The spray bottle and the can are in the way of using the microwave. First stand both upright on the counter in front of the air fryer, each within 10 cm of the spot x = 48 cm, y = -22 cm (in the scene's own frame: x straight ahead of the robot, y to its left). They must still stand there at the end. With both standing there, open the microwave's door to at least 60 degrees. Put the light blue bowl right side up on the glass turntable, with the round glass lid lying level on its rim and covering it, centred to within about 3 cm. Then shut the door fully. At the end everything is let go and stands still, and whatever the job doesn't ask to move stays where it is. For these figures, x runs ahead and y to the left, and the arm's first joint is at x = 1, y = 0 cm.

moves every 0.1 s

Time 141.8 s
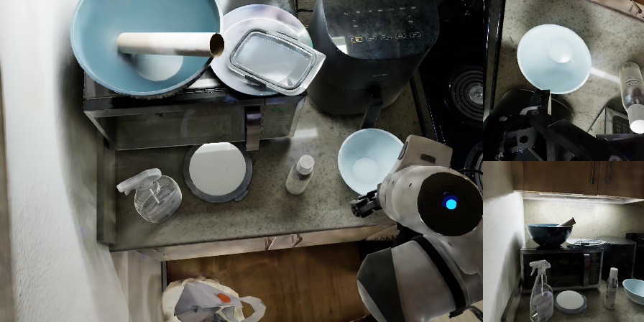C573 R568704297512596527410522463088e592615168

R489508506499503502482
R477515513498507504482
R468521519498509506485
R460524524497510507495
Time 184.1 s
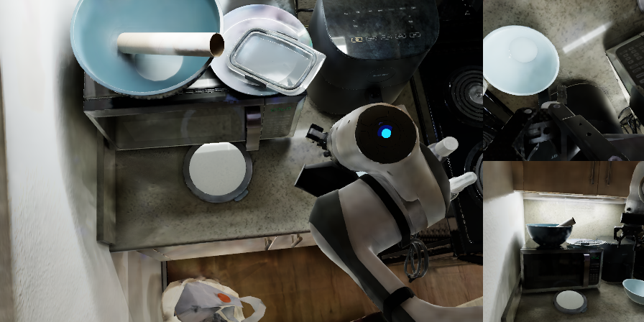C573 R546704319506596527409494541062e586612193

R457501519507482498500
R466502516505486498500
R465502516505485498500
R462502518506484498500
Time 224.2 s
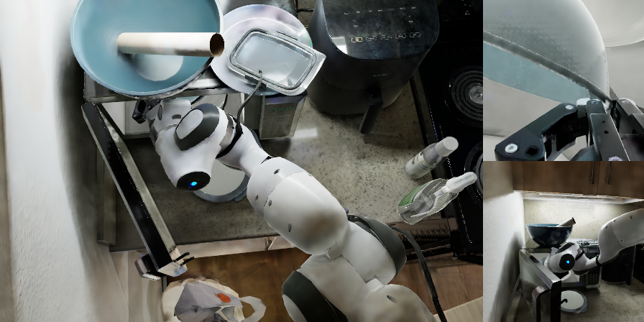C573 R442749378461540583418527449009e542683258

R497507502501500500528
R498507501501500500528
R498507501500500500527
R498507501500500500518
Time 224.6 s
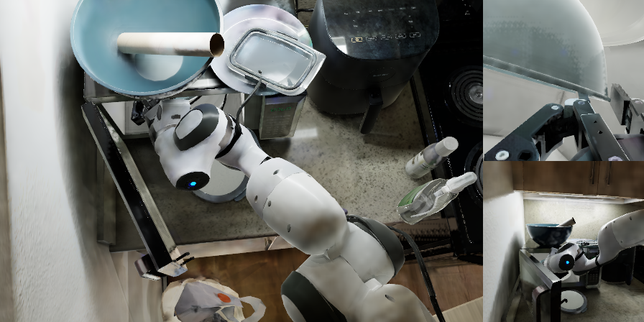C573 R441749378461539583418527449028e541684258

R499507501500500500509
R499505500
R499502500
hold
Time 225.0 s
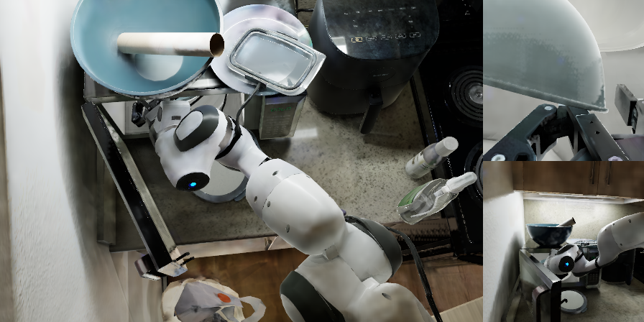C573 R441751379461539583418527449036e541686258

hold
hold
hold
hold
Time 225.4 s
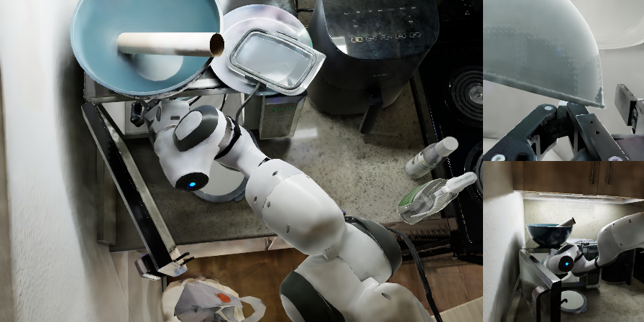C573 R440750378461539583419527449036e541685258

R506497491
R511492482
R517488471
R523483462
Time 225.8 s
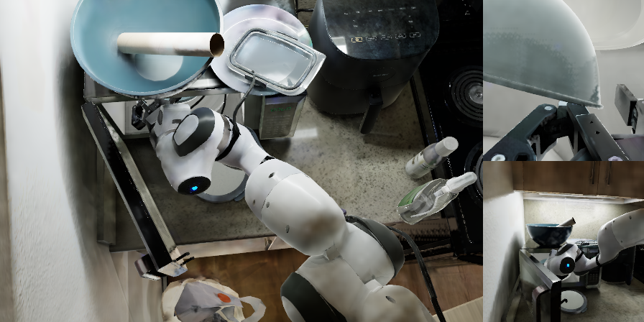C573 R441750376460538583419527448036e541681257

R529481454
R536482448
R536485453497502499500
R539487451497502499500
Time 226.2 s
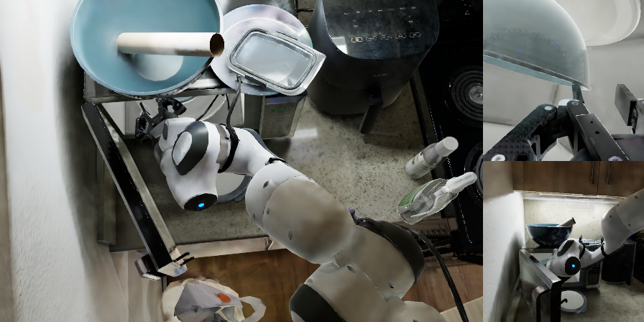C573 R445747366460539583419527448036e543664253

R540488451497502499500
R540488451
R534489460
R532489464
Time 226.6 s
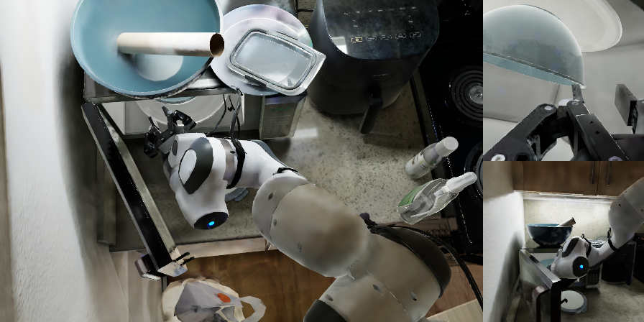C573 R451745356461541582419527448036e546653248

R529489468
R527490470499501501500
R524490473
R522490476
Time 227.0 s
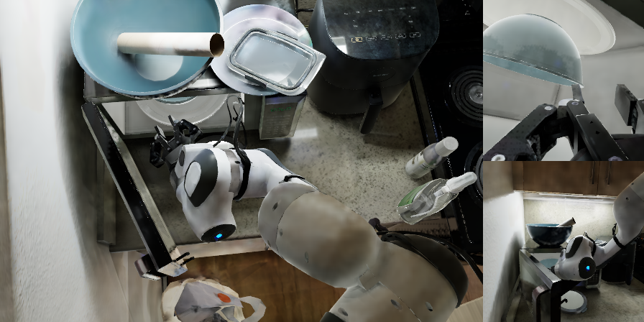C573 R455744350461542582419526448036e548647245

R520490480
R519491481
R518492482
R518492483
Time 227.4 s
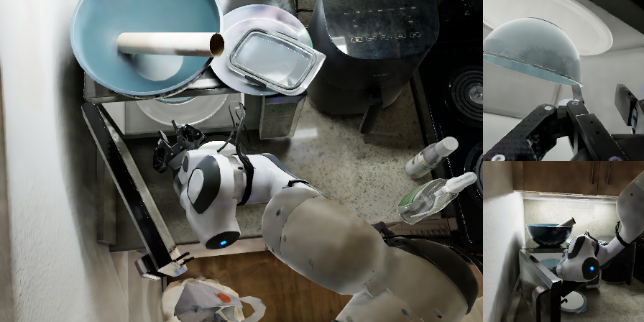C573 R457744347461542582419526448036e549644243

R517492484
R515492487
R514492489
R512492491
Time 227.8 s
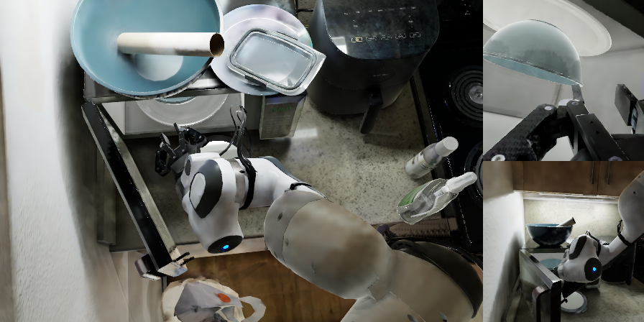C573 R458744345461542582419527448036e549642242

R511493492
R511493492
R511493492
R510494493
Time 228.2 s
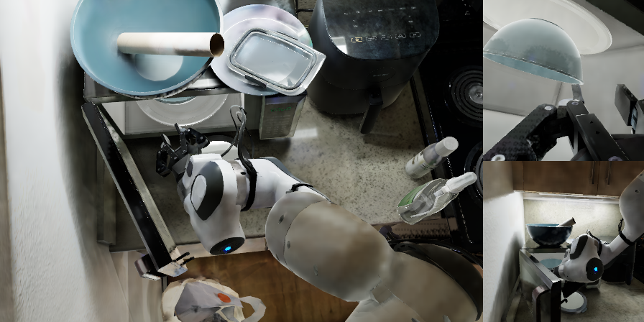C573 R459742344461541582418526448036e550641241

R509496494
R507499497
R504502499
R502503501
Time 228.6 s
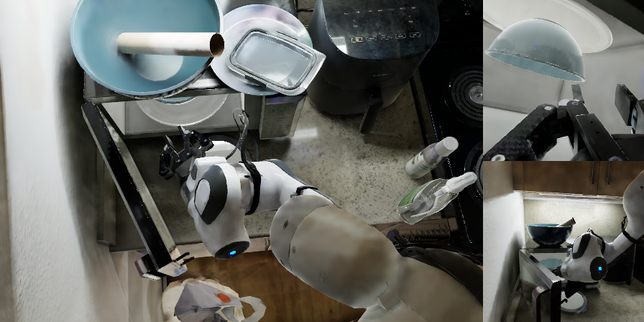C573 R461741342461541582418525448036e551639239

R500503502
R498502502
R498501502
R497501502
R497501502
R497501502
R497501502
R497501502
R497501502
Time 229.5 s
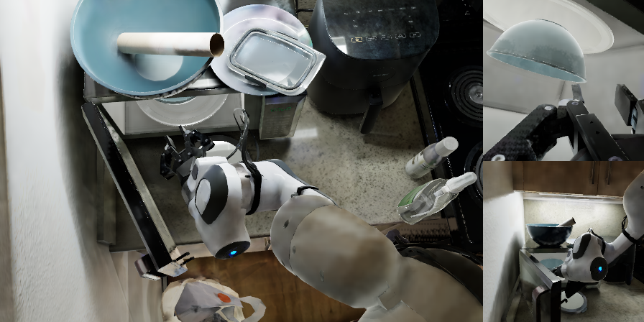C573 R462741343461541582418525449036e551639239

R498502501
R498503501
R498503500
R498503500
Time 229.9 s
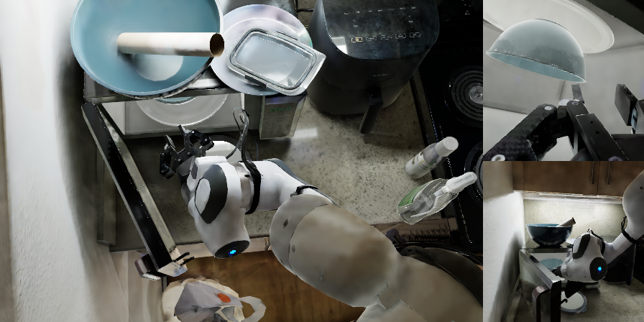C573 R461742343461541582418525449036e551639240

hold
hold
hold
hold
hold
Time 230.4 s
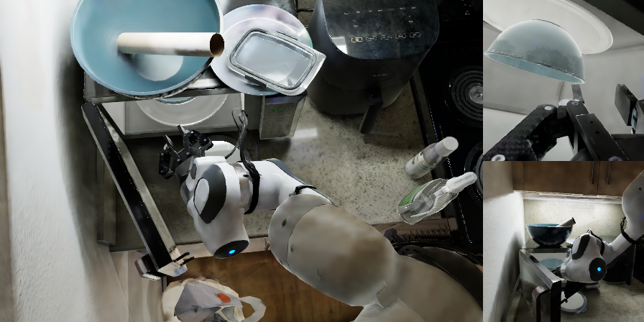C573 R461742343461541582418525449036e551639240

R508508493494501493540
R514516486490502486540
R519522480486503481540
R519522477485502479531
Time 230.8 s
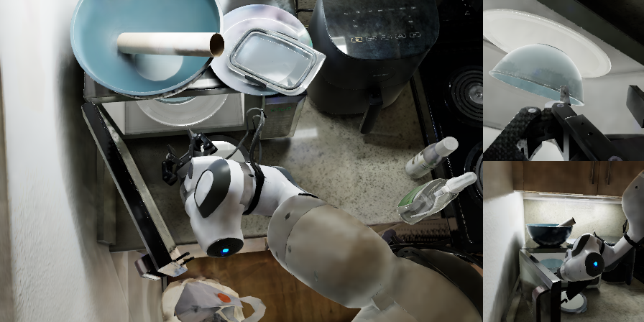C573 R464747341468551580420530448057e550639239

R518520476485500479522
R518520476485498479514
R518521476485495481505
R517521477485492482500
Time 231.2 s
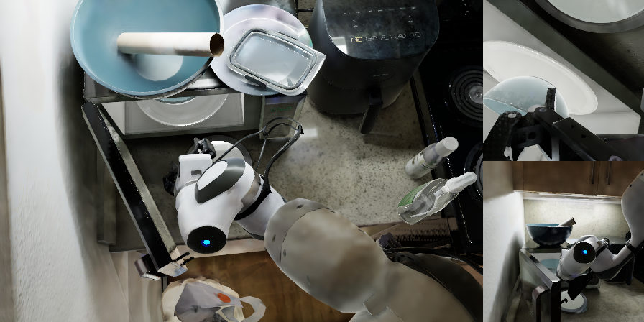C573 R467754335480570569428538441079e548640238

R514521479485489483500
R511520481484487485500
R506520484484484487500
R502521485484481489500
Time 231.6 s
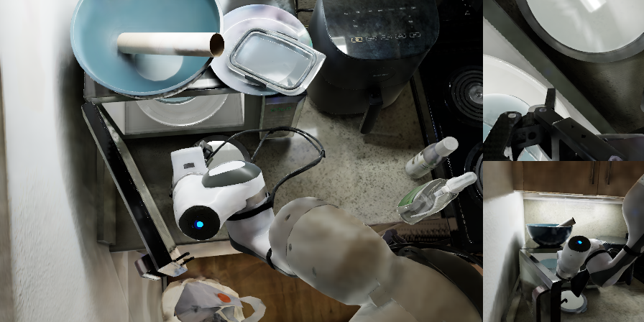C573 R468759331484581556443539428079e550640240

R499521487484479490500
R496522488484478491500
R494521489484478491500
R492520491484478491500
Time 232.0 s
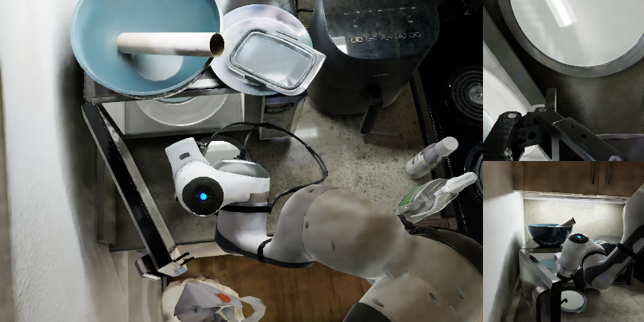C573 R467765328481590539464531412079e556644248

R489519492483478492500
R488519493483478492500
R487518495484479493500
R487518497485480493500
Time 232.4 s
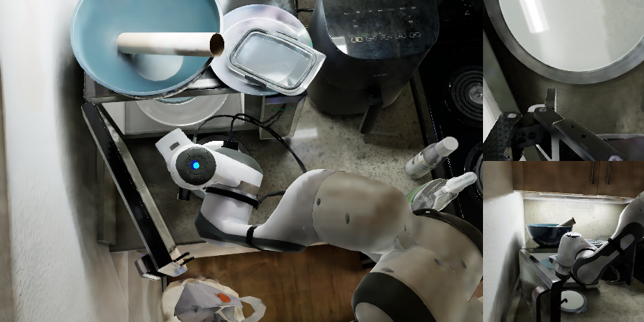C573 R465770327483596522487520403079e560651255

R487517498486482494500
R487515499487484495500
R489511499489489497500
R490508499490491498500
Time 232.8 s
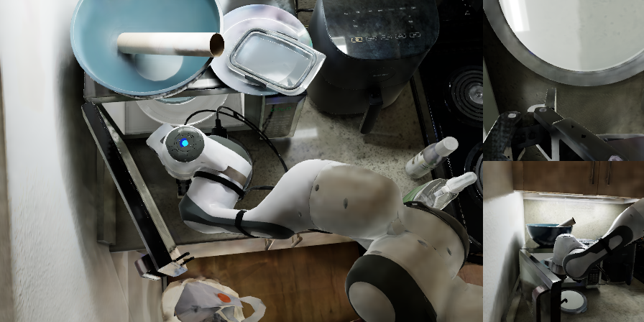C573 R462775327486598511503512401079e560660260

R492506499491492498500
R493504499492493499500
R493503499492493499500
R493503498492494498500
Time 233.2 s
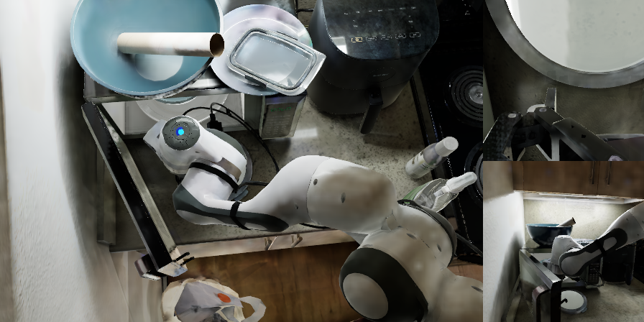C573 R461777329488599506510507401079e559665262

R493501497493495499500
R493500496494496499500
R494498495495497500500
R495497494495498500500
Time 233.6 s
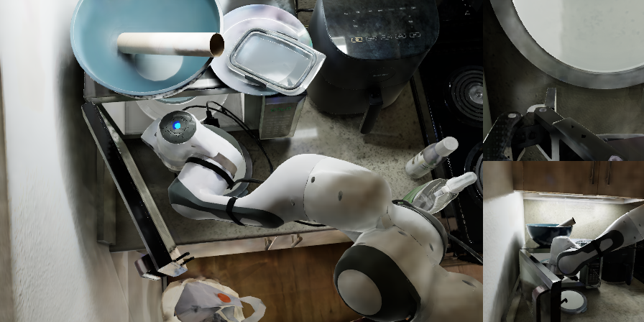C573 R460779329488599503513505401079e557669263

R497495494495499500500
R497494494496499500500
R497494494496499500500
R498494493496499500500
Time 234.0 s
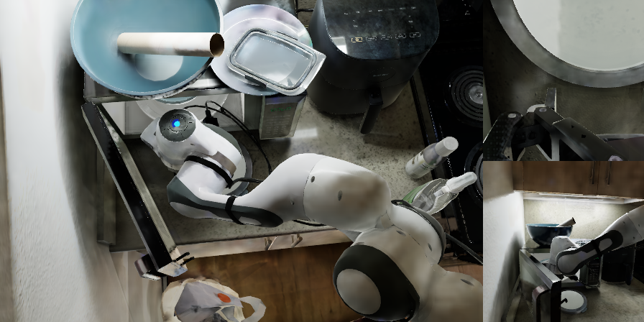C573 R460779329488599502514503401079e557669263

R498495494497500500500
R499497497
hold
hold
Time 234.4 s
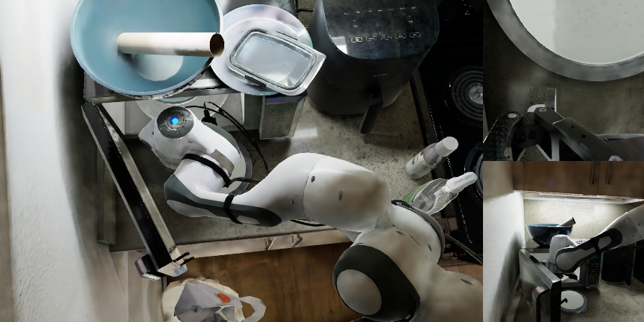C573 R459777328488599500514501401079e557669263

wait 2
R498505500
R495509501
R495514501
R494517502
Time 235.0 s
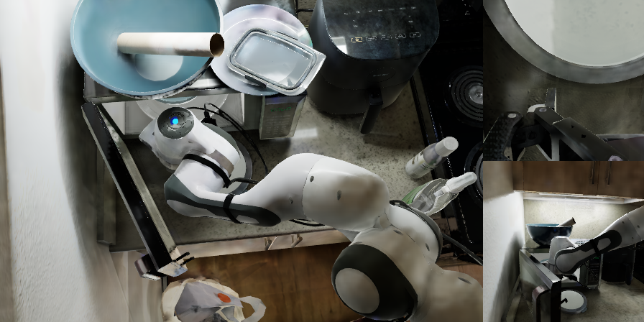C573 R459780327488599498513500401079e557671263

R495513502
R496508503
R505503506
R514500507503501499500
